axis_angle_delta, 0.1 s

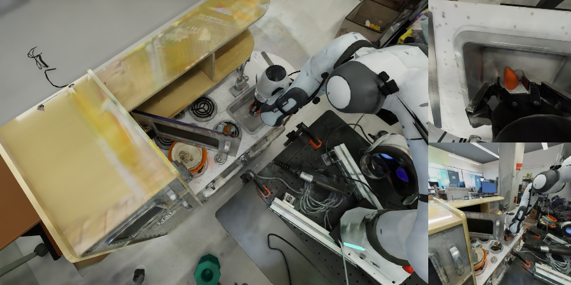R 584 -165 -43, 8 -8 -99, -18 98 -9, 63. Camera 306 333 973, 25 -20 -95, -63 -78 0

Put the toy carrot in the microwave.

position: 0.1 -0.1 -0.5; rotation: -0.55 -0.55 0.62 0.6; gripper: 2.2
